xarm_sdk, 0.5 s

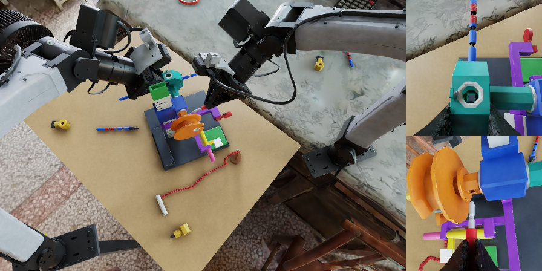R 194 -81 175, -23 75 -61, 95 5 -30, 8. L 288 10 184, 4 -70 -72, -100 -4 -1, 26. Camera -83 15 709, 36 -10 -93, -32 -95 -2
right.set_servo_cartesian([194.3, -81.2, 175.0, -153.7, -46.8, 73.1])
right.set_gripper_position(71)
left.set_servo_cartesian([288.3, 9.8, 184.3, -179.1, -44.1, -88.2])
left.set_gripper_position(236)

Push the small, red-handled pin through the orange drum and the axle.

right.set_servo_cartesian([193.6, -73.7, 171.5, -153.7, -46.3, 72.8])
right.set_gripper_position(13)
left.set_gripper_position(199)
